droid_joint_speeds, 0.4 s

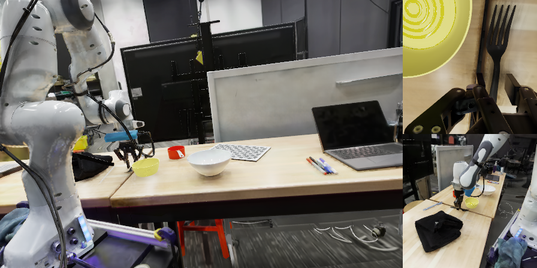R joints 6 12 8 -143 -5 155 -2, 459 122 17, 0 0 -100, -35 94 0, 32. Camera -378 -590 367, 90 37 -23, 35 -93 -12

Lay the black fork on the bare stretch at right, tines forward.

[0.01, 0.01, -0.01, 0.01, 0.00, 0.00, 0.00, 0.68]
